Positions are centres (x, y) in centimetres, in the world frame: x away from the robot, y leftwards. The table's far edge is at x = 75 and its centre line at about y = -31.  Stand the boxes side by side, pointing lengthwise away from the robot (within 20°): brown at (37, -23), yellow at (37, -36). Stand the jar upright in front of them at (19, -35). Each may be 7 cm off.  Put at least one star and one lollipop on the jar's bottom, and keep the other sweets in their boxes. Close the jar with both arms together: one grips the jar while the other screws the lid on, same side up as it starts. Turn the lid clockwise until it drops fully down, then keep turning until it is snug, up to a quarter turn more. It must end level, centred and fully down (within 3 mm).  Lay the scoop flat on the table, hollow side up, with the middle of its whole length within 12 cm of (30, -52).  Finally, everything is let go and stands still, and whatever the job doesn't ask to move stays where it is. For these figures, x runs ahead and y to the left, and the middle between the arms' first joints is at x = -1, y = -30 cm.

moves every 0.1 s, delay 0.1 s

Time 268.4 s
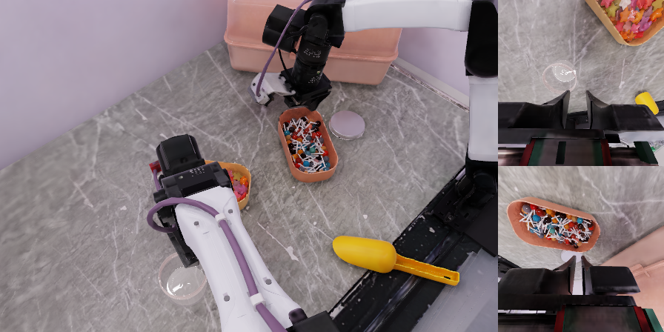C555 R532663409489599500450494586014 L480660324486596526584498554037

R506502495497493497500 L497497499
R506501496497496497500 L499499499
R506501496497497498500
R506500495497498498500
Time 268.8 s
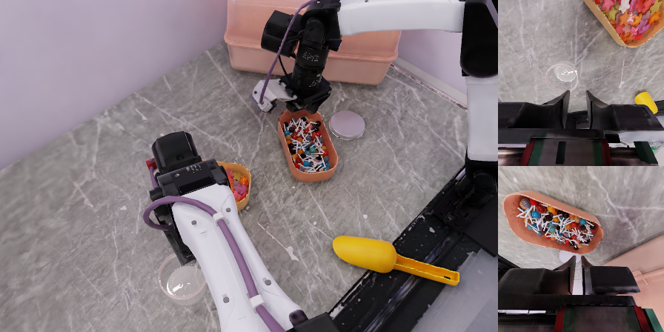C555 R533664409490600499444495583014 L479659324485595526584498554037

R506501496497498498500
R506500496498498498500
R505500497498499498500
R504500497
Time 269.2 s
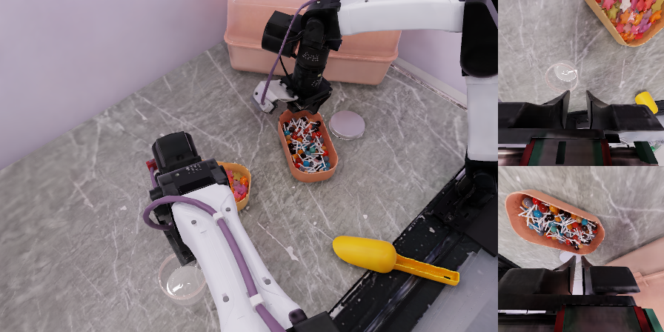C555 R533664409491600497443497582014 L480659324485596525584499554037

R502499499
hold
hold
hold
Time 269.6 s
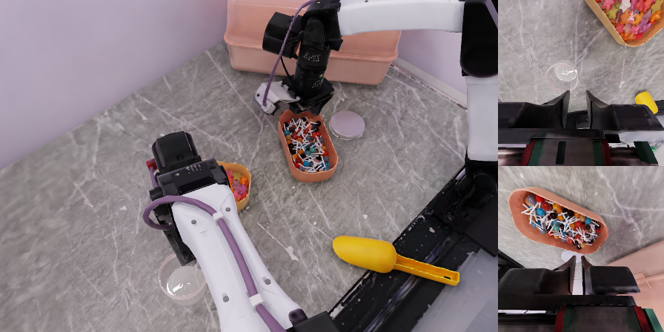C555 R534664408493600496443499582014 L479659324485596526584499554037

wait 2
R499504500 L498507501
R499509500501499500500 L497514502
R500514500 L496520503
R500517501501498500500 L497526502
R497516502 L498528498
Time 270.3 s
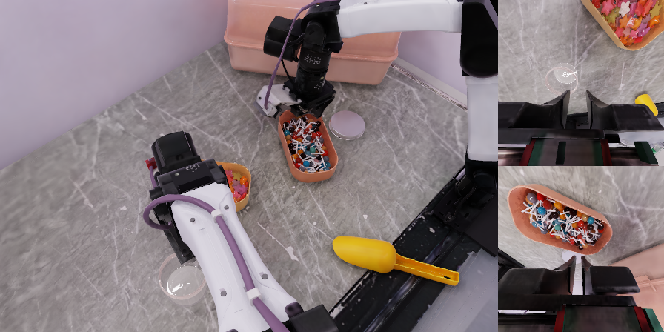C555 R536666407495600495442501582014 L479661326485595526584499554037

R495514503502498502500 L498527498
R494513503502498502500 L498524498
R495514503 L498523498
R494513503 L499518497
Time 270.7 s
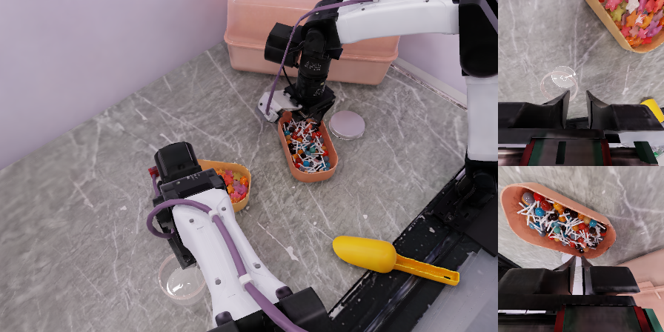C555 R536669407494600495441501581014 L479667326485595526584499554037

R495514502 L499513497
R495512502 L499509497
R496510502 L499508496
R496508503 L500510494499500500477
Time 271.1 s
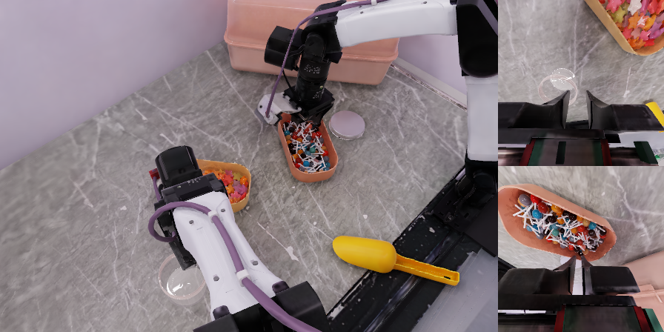C555 R536671408494600495441500581014 L478669327485595527584499554037

R497507502 L500511494498500500477
R497507502 L501509494498500499470
R497507502 L500506496499500500485
R498506502 L500505496499500500493
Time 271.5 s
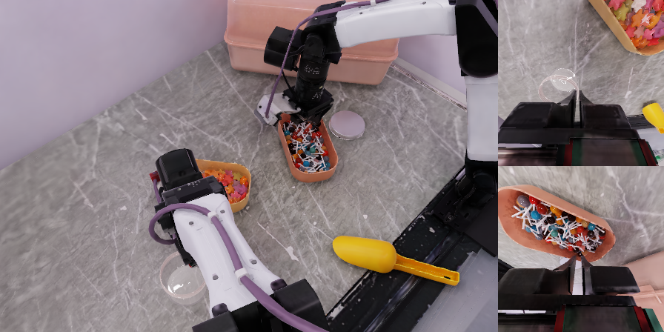C555 R535672408493600495441500581014 L478670326485595526584499554005

R499504502 L501505496
R500502501 L501505496
L501505496
L501505496
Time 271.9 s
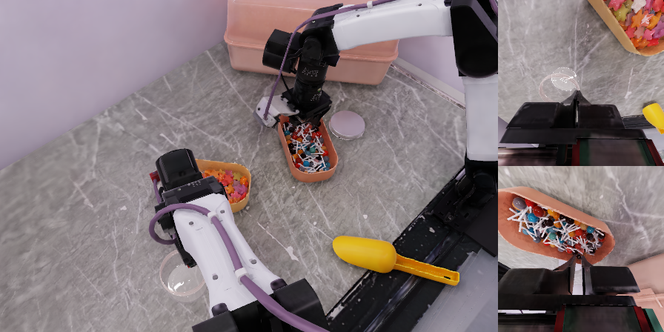C555 R535673408493600496441500581014 L478670326485595526584499554002

L501504496
L501495496
L501487496
L509478499499503499499
L518470503499506499499
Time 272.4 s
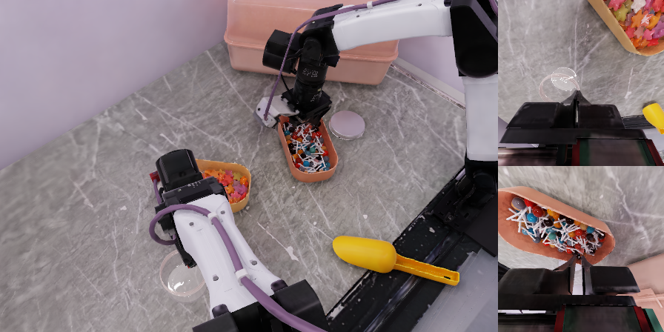C555 R535673408493600496441499581014 L478670326485595526584499554002

L537471514500513500499
L554475526502520500499
L568482531503524500499
L570487531502523499499
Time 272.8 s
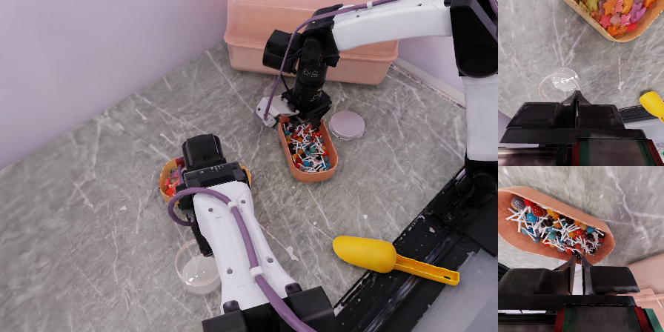C555 R535673408493600496441499581014 L489666329489596526592500539002

L569490533502521499499
L568491534501520499499
L568491534502520499499
L569489535503520499499
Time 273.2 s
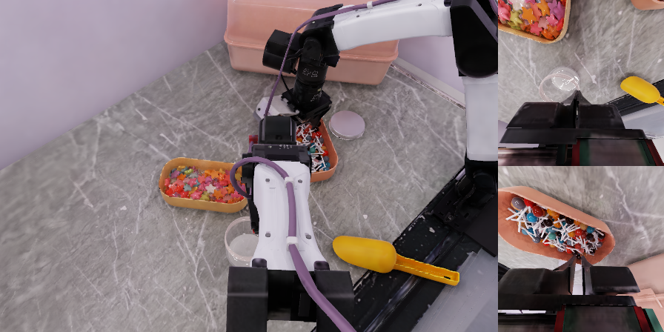C555 R535673408493600496441499581014 L511666338497596527599500511002

L570489534503521499499
L570489534503522499499
L568489532502522499499
L566490529501522499499
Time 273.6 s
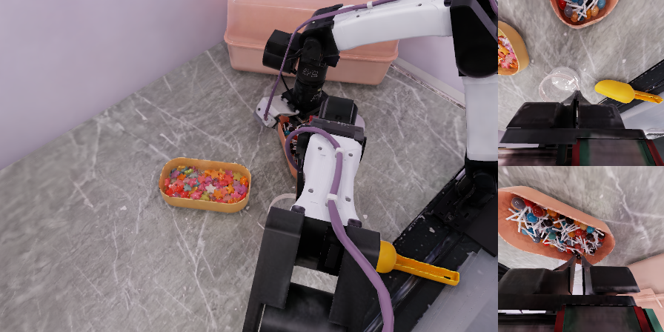C555 R535673408493600496441499581014 L531666348503596529599500489002

L550496520500518499499
L535502512500513498499
L518501503499507498499
L511496503501504498499
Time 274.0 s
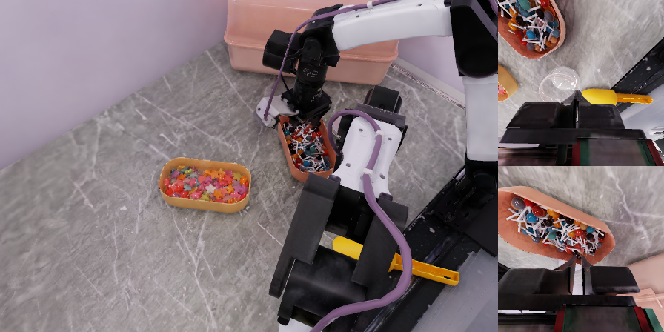C555 R535673408493600496441499581014 L545668354507596528596501472002

L510492504502503497499
L510491504502503497499
L510491503502502497499
L510491503502502497499
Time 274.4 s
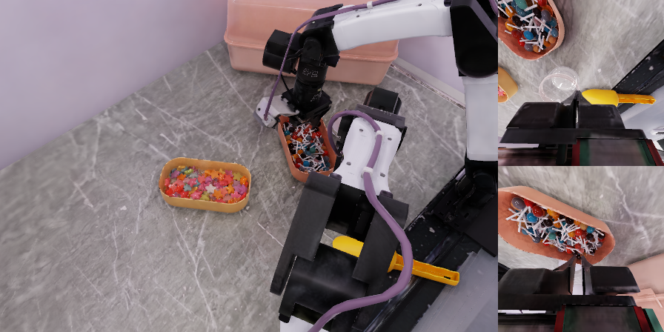C555 R535673408493600496441499581014 L545669354507596527596501471002

L509492503502502497499
L508492504502501498499
L505494503
L503496502
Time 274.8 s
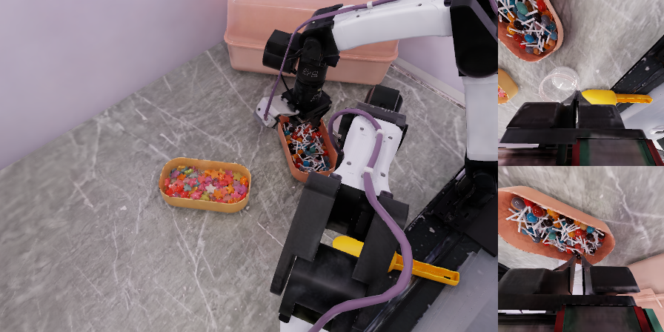C555 R535673408493600496441499581014 L547668355509595528595500470002

hold
hold
hold
hold
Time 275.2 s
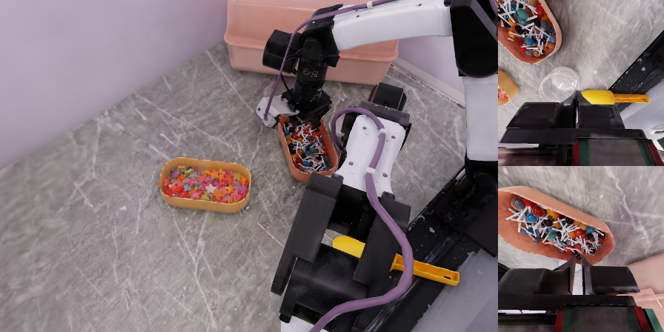C555 R535673408493600496441499581014 L548667356510595529595500469002

R500499500500500501487 L499506499
R500499500500500501487 L499513499
R500499500500500501494 L500516499
L499520498
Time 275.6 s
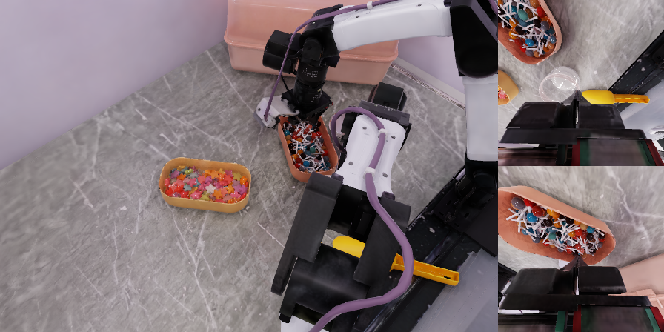C555 R535674408493600496441499581002 L548667356510595530595500469002

L498519496
L498516496
L498514496498500501525
L498513496498500501525
